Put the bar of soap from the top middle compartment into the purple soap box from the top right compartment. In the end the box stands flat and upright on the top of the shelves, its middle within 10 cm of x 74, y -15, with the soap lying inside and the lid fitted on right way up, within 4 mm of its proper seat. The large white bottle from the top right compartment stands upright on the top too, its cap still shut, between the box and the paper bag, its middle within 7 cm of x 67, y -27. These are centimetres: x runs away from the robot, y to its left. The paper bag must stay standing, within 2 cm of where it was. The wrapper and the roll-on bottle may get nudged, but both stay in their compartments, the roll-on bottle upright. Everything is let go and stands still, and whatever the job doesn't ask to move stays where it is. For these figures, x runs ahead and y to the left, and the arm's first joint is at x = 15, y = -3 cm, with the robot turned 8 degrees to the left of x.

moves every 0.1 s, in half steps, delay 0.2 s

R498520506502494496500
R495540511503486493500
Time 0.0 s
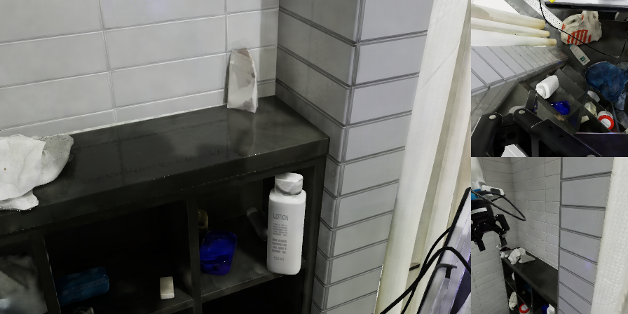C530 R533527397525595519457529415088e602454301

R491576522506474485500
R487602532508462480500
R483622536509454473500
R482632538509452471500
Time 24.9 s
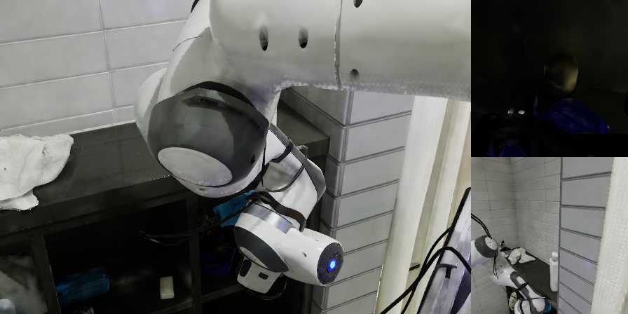C530 R488669473445536575581500559089e496543370

R484518502500494500500
R487516501502494501500
R488514502502494501500
R488514502502494501500
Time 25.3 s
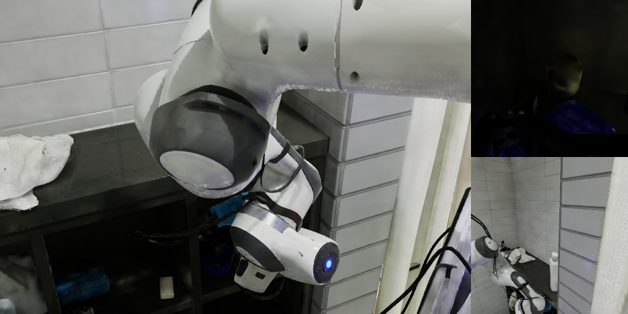C530 R487670474445537575581500559089e496544370

R488512502502494501500
R489510500
R493506497
R494502498
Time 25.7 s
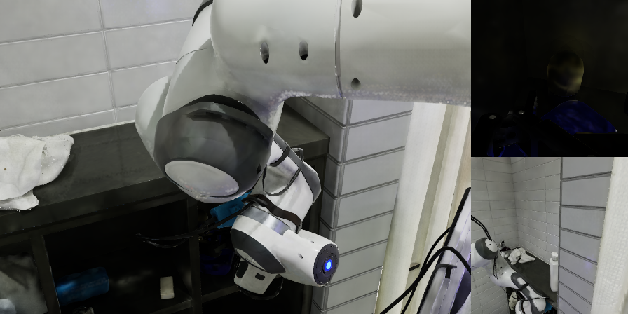C530 R486671474444536574580500560089e497546370

hold
R502494501
R504494502
R504494502
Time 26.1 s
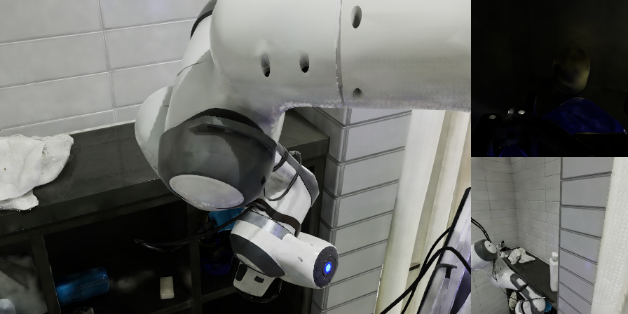C530 R485672474443536574579500562089e497548368

R503496499
R503496499
R503498499
R503498499
R503498499
R503498499
R503496499
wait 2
R498496499
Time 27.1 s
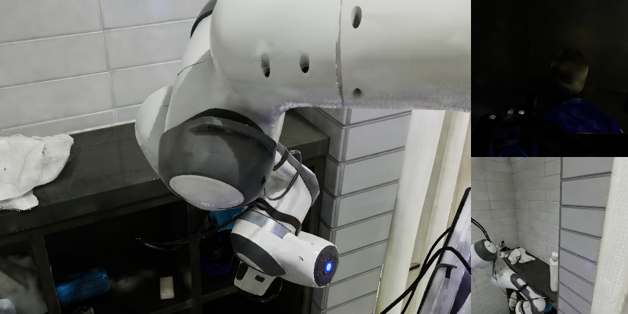C530 R485672474443536574579499562089e497548368

R498496499
hold
hold
hold
hold
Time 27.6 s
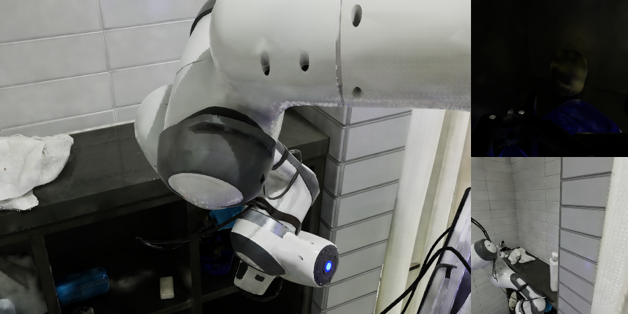C530 R485672474443536574579500561089e497548368

hold
R500508500
R499514502
R499518502
R498522504
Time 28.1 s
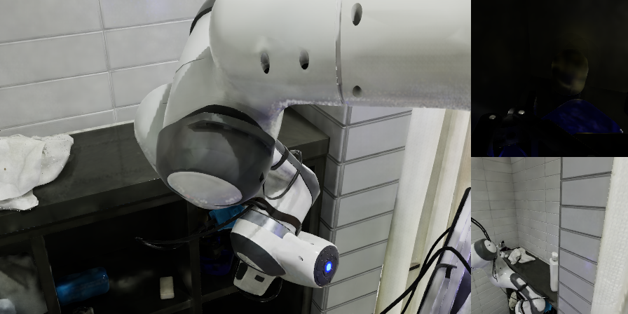C530 R485672474443536574579500561089e497547369

R498520506
R497518507
R495516507
R495516507
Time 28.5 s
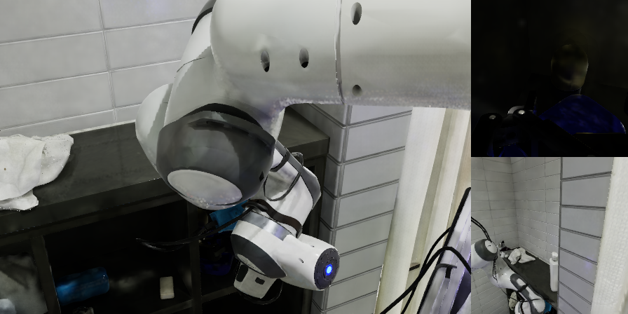C530 R486673473443536574580501560089e497548369

R511516500
R528514494
R544512488
R557512482
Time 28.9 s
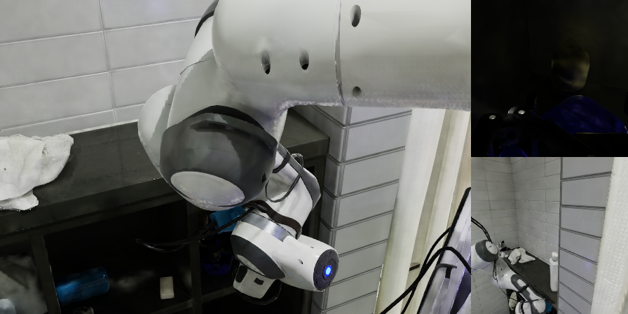C530 R485673474443535574579501561089e498548370

R565512477
R570512472
R568512469495500496500
R567514467495500496500
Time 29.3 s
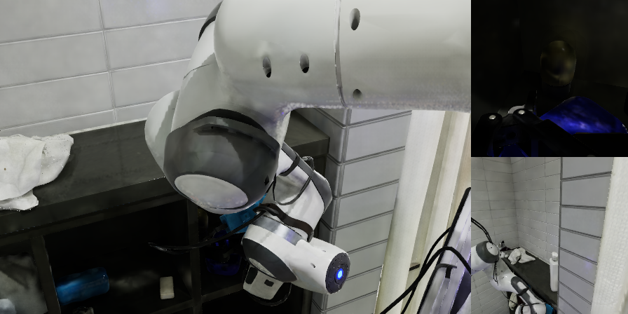C530 R490673474442533574579500561089e499550370

R553514470494500498500
R536514474494500498500
R524508477493500497500
R517502479493500497500
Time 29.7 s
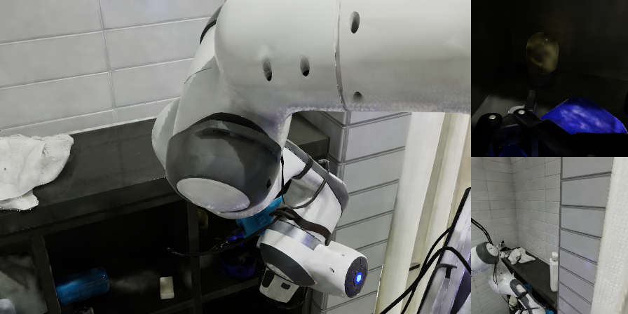C530 R497673472442533575579499561089e499550370

R515492480493500497500
R515482480493500497500
R513474473493504497500
R509464467493510497500e465460464
